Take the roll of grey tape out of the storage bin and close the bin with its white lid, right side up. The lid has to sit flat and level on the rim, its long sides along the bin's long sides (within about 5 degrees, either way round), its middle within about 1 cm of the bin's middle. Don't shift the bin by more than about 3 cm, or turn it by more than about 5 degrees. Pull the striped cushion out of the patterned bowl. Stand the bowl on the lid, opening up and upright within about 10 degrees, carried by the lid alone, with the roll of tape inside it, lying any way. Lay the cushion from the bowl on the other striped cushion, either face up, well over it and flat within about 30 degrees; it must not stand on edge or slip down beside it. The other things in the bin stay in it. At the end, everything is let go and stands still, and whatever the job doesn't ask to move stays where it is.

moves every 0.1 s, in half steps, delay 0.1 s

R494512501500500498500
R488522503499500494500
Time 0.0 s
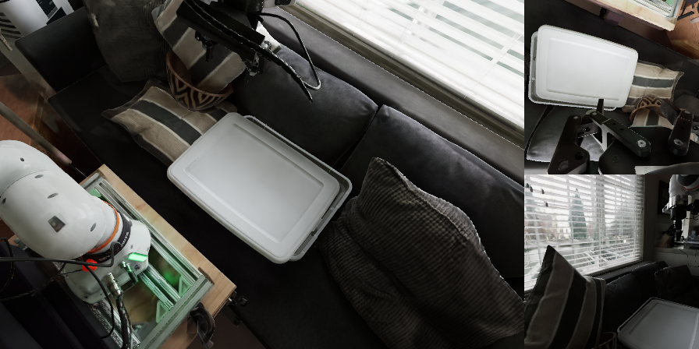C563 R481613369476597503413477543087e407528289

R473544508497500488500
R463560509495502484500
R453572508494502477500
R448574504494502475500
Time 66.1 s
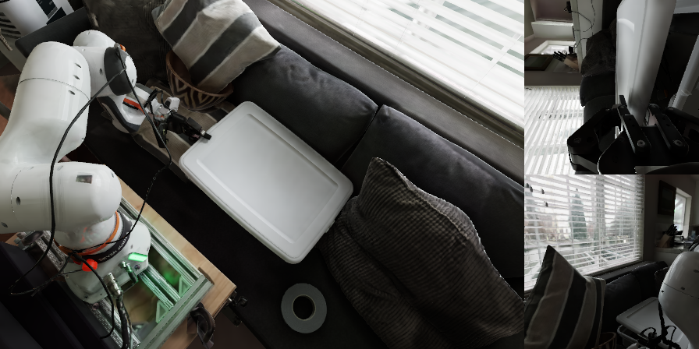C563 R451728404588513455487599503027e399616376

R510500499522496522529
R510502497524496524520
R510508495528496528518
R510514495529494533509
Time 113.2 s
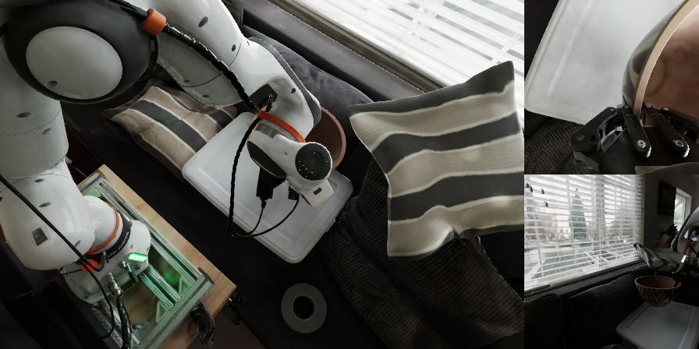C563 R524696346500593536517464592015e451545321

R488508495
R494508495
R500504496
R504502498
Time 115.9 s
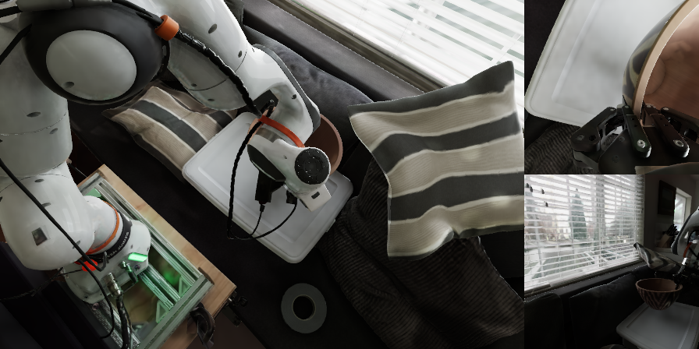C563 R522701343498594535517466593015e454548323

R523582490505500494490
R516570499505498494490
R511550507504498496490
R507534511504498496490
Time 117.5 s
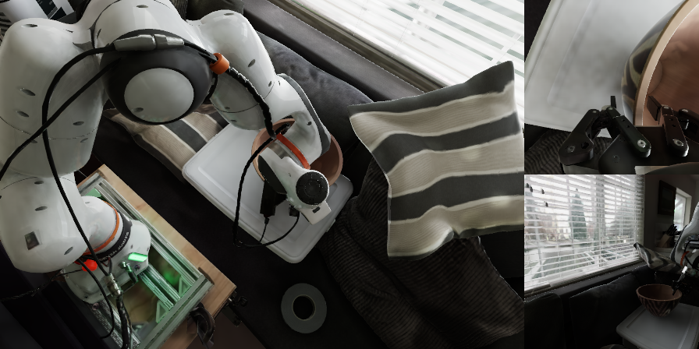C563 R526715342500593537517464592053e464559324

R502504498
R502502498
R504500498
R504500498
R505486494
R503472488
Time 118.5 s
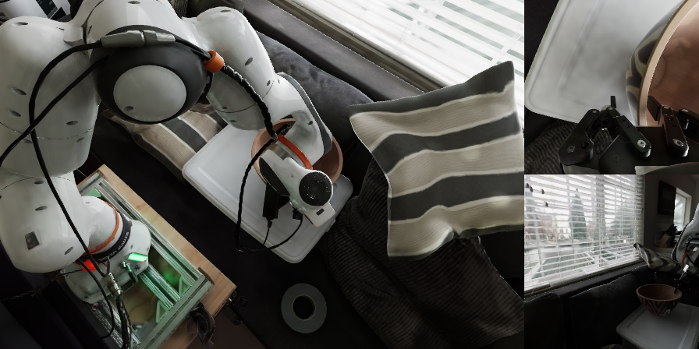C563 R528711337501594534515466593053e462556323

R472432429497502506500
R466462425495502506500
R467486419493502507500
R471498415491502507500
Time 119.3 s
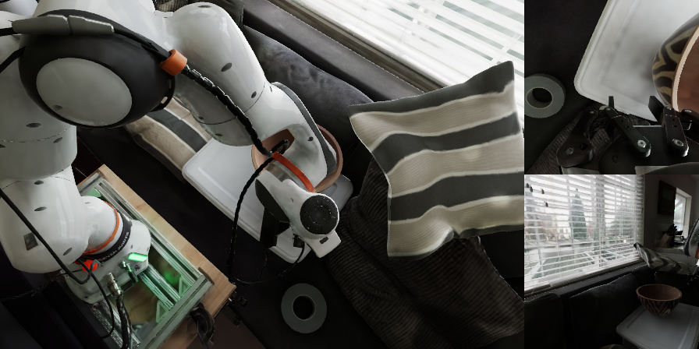C563 R526703313502596527517473595058e458549315

R488514401490498503500
R489516399488498503500e519508471
R490518403488498503500
R490518403488498503505
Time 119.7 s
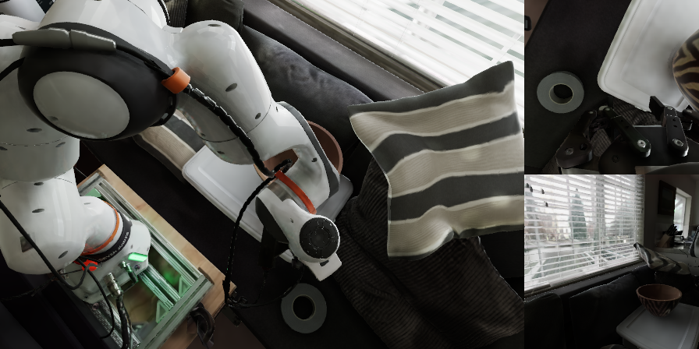C563 R525705298502597522518478596060e460550312

R492518403488498503505
R494518405488498503500
R498518403488498503500
R500518404490498503500
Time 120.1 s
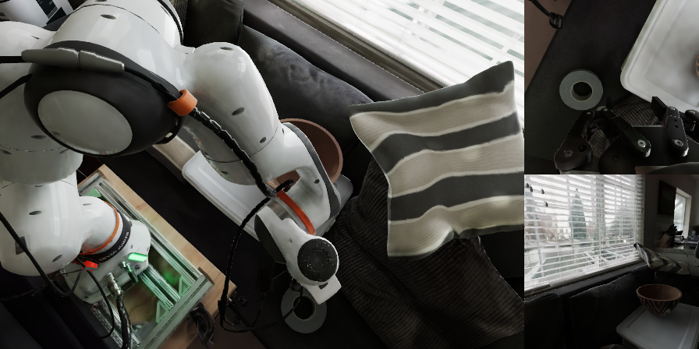C563 R524708284501599516519484597065e463552309

R504526402490498503500
R508534402488498503500
R510540405488498503500
R514550413490498503500
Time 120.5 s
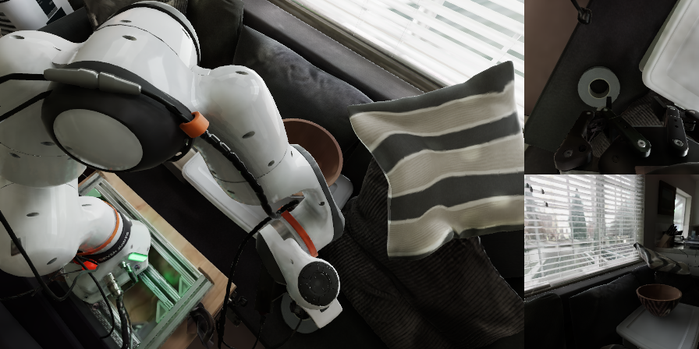C563 R524711271501599511519489597065e467556306

R515556421490498503500
R520566431492498501500
R525574440492498501500e551570468
R530582450494498499500
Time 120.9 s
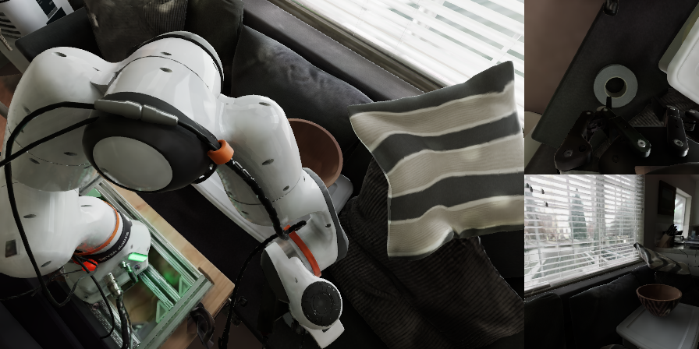C563 R524718260499600506519494598065e473563304

R534588453
R534590455496500500500
R534586457
R531568467496500498500
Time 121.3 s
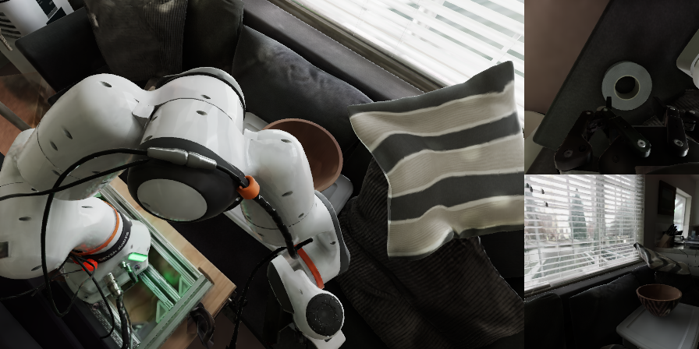C563 R527730253499600503519497598065e480573299

R530558473
R528548478
R528540480498500496500
R524534480
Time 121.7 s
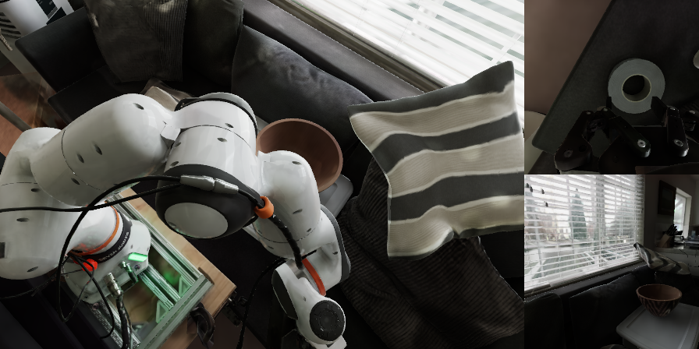C563 R529739249498600501518499598065e483582297

R521530484
R519522488
R517518489
R517516489
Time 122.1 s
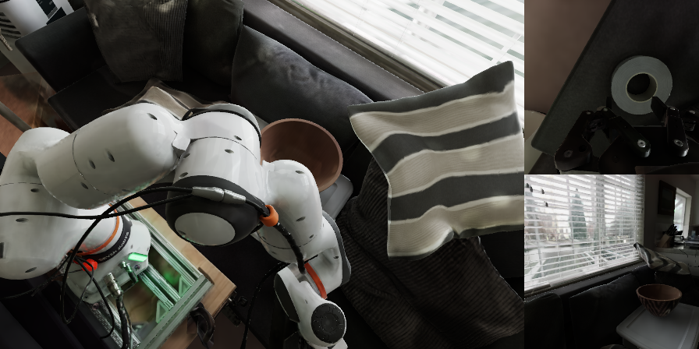C563 R530742248498600500518500598065e485586296

R517518489500502496500
R517520489
R515516491
R513512493
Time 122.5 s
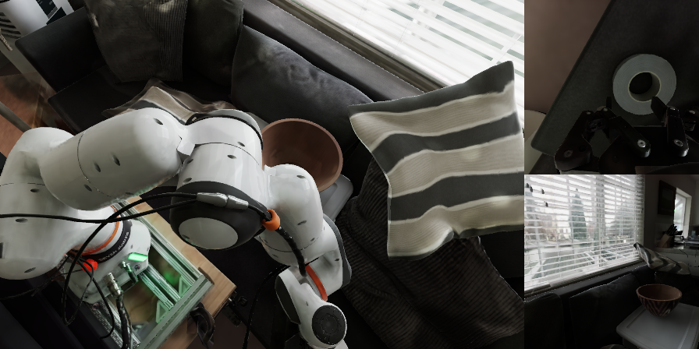C563 R531745246498600500518500598065e485588296

R512508495
R512504495
R510502497
R506500497
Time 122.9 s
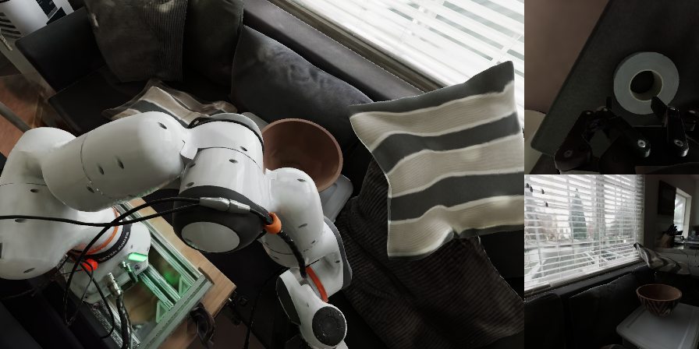C563 R532746246499600500519500598065e486590295

hold
hold
hold
hold
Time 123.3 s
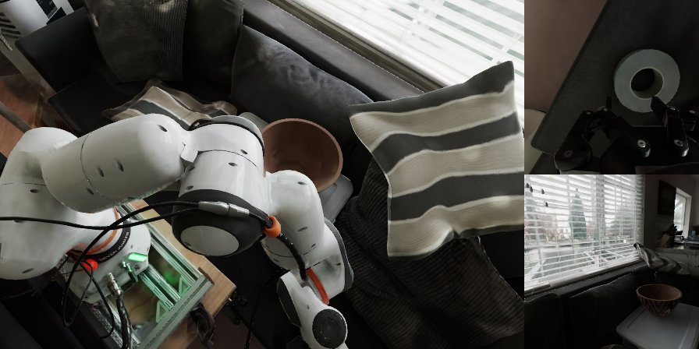C563 R533746245500600500519500598065e486590294

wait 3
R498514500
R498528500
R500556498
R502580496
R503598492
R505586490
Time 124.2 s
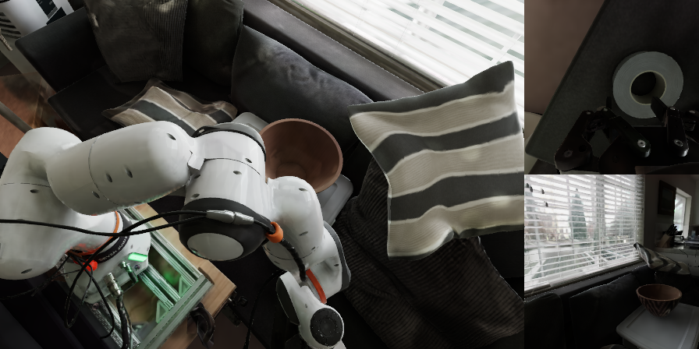C563 R532753246499600501519499598065e487595293

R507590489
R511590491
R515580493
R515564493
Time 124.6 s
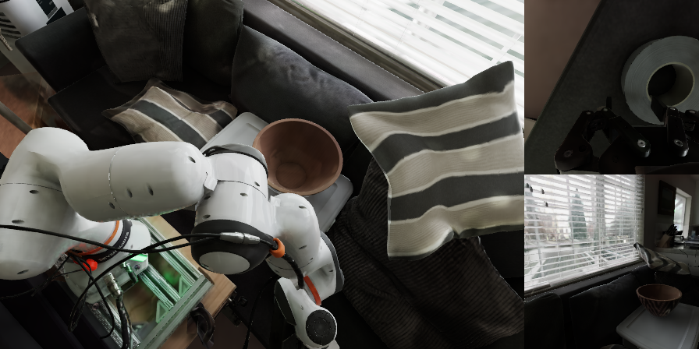C563 R531765246499600501519499598065e488606291

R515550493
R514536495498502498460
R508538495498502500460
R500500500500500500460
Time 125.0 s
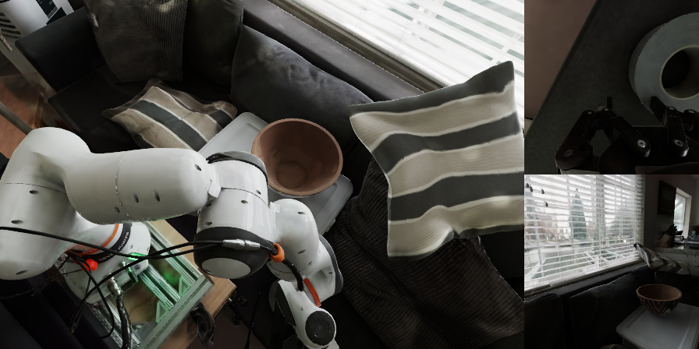C563 R532768246500600501518499598058e488610290

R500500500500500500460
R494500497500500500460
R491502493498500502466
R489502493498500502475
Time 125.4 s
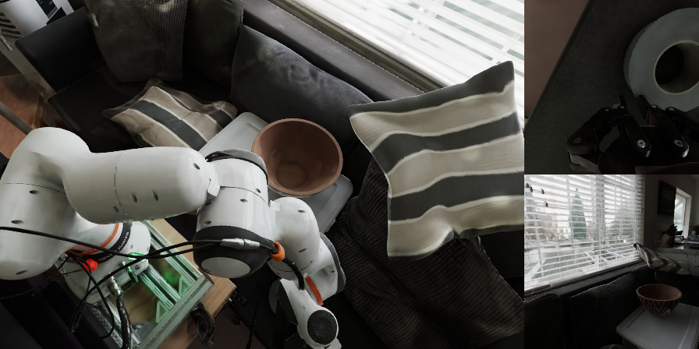C563 R534767247501600502518498598021e488609290

R487504491498500502484
R487504491498500502493
R489502493
R492500495
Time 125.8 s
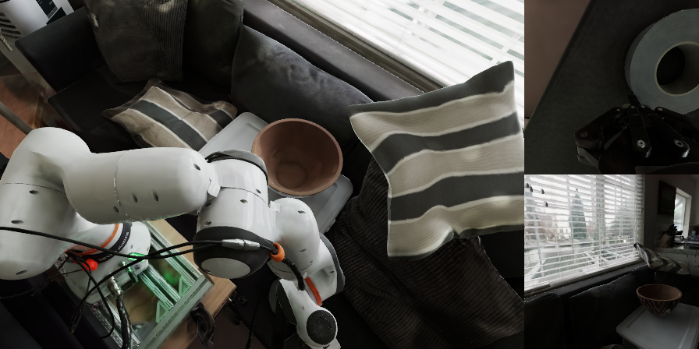C563 R533768247500600502519498598000e488609290

R496498498
R496496498
R496496498
R494474501500500502514
R492450503500500502506
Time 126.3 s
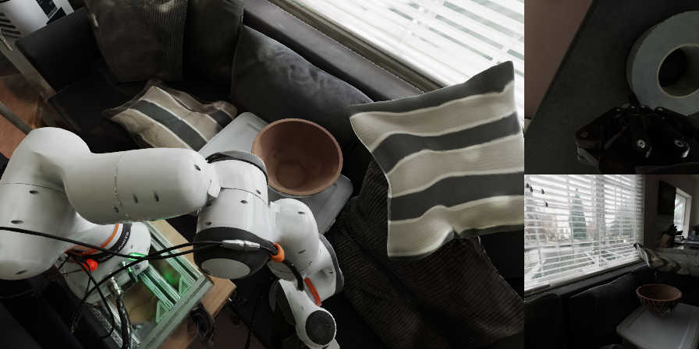C563 R533768246500600501519499598001e488609290

R481448514500500502522
R472450528500498502513
R463456533500500502534
R463466537500500502525
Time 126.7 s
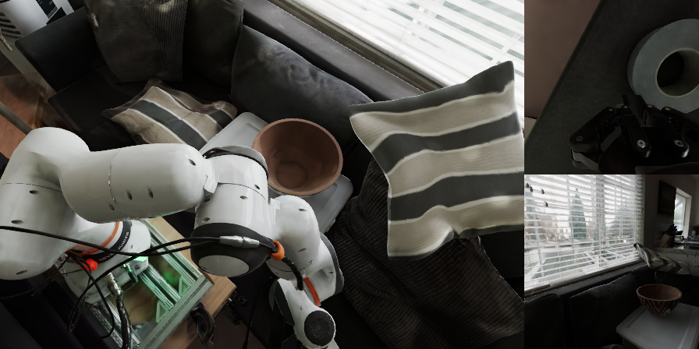C563 R531764246500600501518499598022e488605290

R467472535500500502516
R473474530500500500524
R480476526500500500516
R482476525500500500515
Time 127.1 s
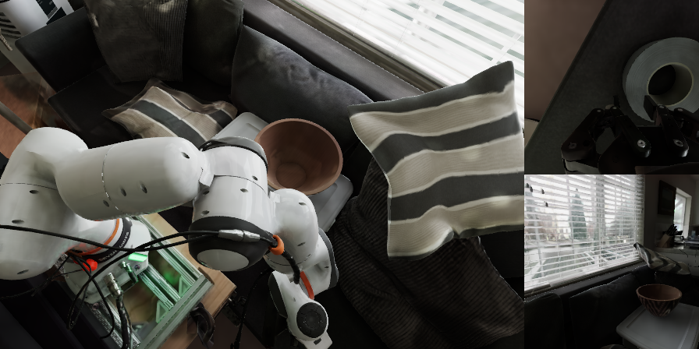C563 R526762249499600500518500598048e488601292

R484476523502500500506
R488478521
R490480521502500500506
R492480519500500498506
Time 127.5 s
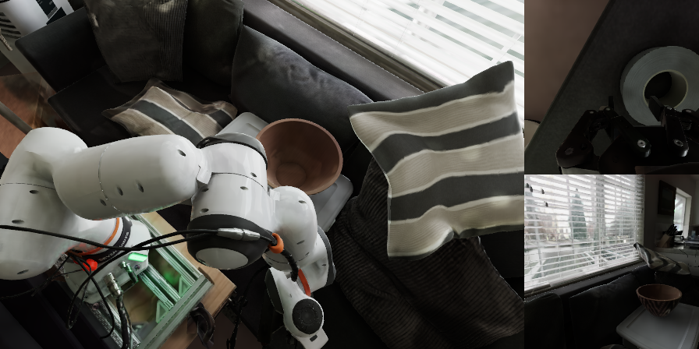C563 R523761250498600500518501598059e488600292

R494482518500500498505
R497482516
R501484514
R503484512
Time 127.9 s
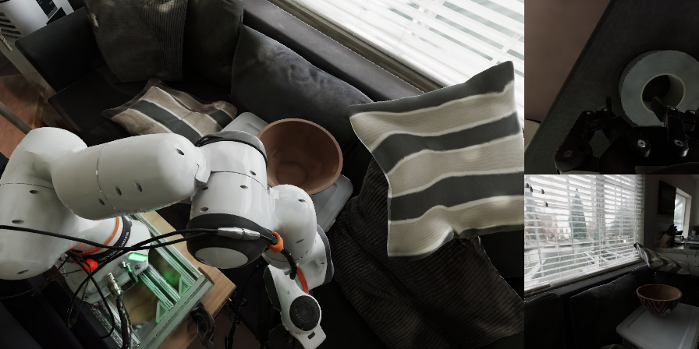C563 R522761251499600499518501598065e488599292

R503484510
R503484510
R503486510
R501488508
R500494504
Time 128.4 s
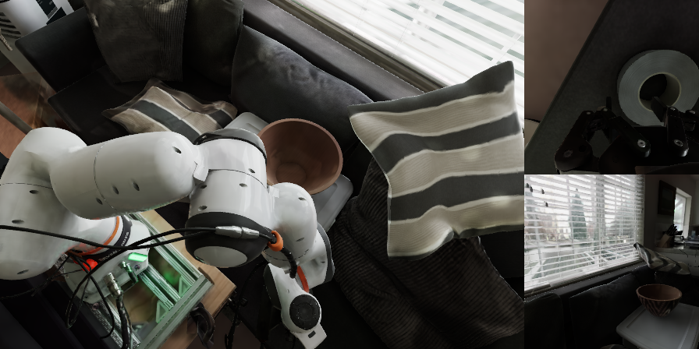C563 R523759252499600500518501598065e487597292

hold
hold
R498504498
R500504498
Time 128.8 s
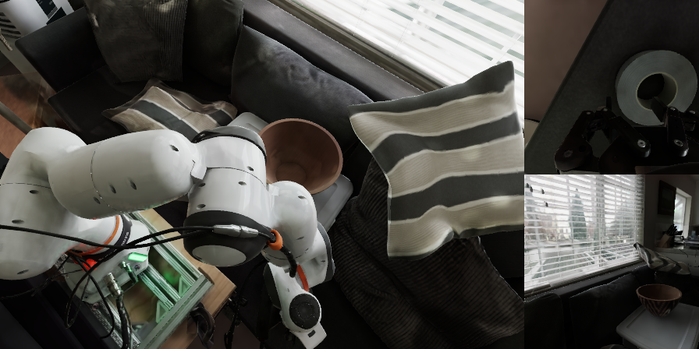C563 R522758253499600500518500598065e487597292

R502504498
R502504498
R502504498
R502504498
R502504498
R502504498
R502530498
R500558500
R502578498
R502590496
R505578492
R509564493
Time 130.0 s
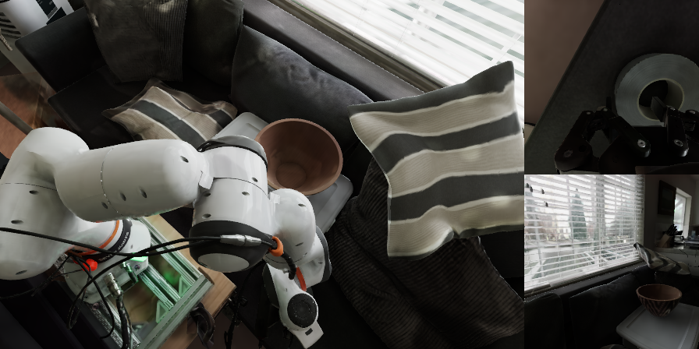C563 R521766254498600500518500598065e488602291

R513540493500502498460
R515524493500502498460
R512514495500502498460
R510510495500502498460
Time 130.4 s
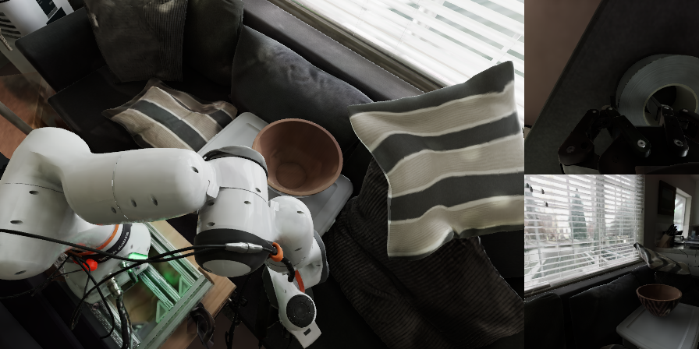C563 R521771253498600500518500598049e488608291

R506508497500502498460
R506508497500502500460
R506508497500502500460
R506508497
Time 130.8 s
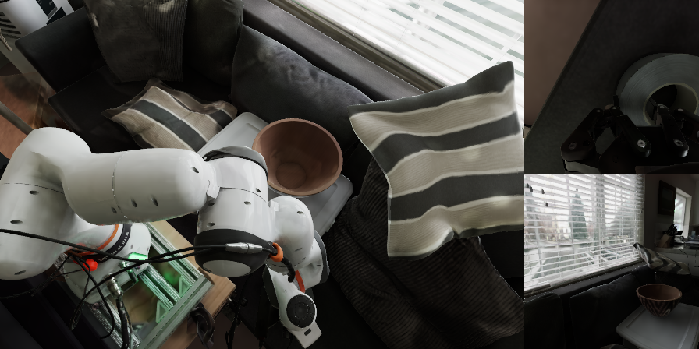C563 R521772253499600500518500598044e488608291

R506508497
R506508497
R506508497
R508496495
R508482495
R513442491
R517400487
R519354486e485368515
R515316493e476332524
R499342508506500505490
